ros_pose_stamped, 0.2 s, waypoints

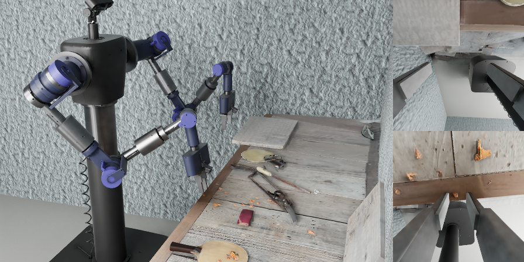R 490 -137 38, 22 -3 -98, -12 -99 0, 27. L 416 473 105, 0 2 -100, -1 -100 -2, 89. Camera 1009 -1686 881, -31 89 -34, 94 33 0
right_pose: {position: {x: 0.4899, y: -0.1371, z: 0.0382}, orientation: {x: 0.992, y: -0.060, z: 0.111, w: 0.006}}
right_gripper: {position: 0.0271}
left_pose: {position: {x: 0.4163, y: 0.4726, z: 0.1054}, orientation: {x: -1.000, y: 0.007, z: -0.001, w: 0.008}}
left_gripper: {position: 0.0895}

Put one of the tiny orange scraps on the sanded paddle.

right_pose: {position: {x: 0.4918, y: -0.1339, z: 0.0289}, orientation: {x: 0.985, y: -0.136, z: 0.110, w: 0.014}}
right_gripper: {position: 0.0240}
